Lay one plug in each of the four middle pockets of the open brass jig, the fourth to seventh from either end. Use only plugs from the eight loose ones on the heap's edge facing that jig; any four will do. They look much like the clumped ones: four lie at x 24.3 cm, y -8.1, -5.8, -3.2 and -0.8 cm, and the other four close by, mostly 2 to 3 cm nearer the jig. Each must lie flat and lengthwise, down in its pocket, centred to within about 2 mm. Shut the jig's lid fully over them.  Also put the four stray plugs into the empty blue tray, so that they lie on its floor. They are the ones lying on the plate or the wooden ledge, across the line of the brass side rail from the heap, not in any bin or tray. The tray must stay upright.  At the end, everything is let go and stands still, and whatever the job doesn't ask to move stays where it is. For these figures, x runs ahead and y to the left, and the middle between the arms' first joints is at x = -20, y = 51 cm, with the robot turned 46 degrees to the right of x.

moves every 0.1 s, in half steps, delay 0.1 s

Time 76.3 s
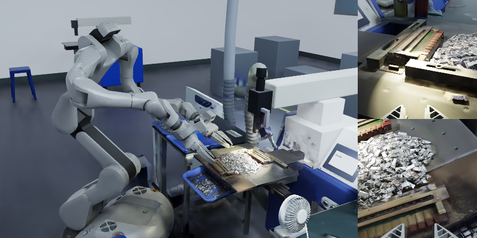C520 R538693617566574515507514401024e402614586 L568708689567538437431501428017e437661787

L500502500500500500494
L500500500500500500495
L500500500500500500495
L500500500500500500495
L500500500500500500495
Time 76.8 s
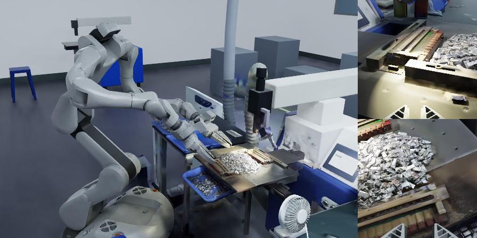C520 R538693617566574515507514401024e402614586 L568708689567538437431501428011e437661787

L501500502500500500495
L501492502500500500507
L500484500
L490478519
L480474537
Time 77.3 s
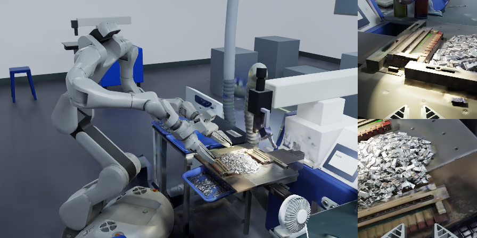C520 R538693617566574515507514401024e402614586 L568706690568538437431502427011e435661788

L466488553501502504500
L457498558504502505500
L463502550
L460506549501502504500
L459506556502500506500
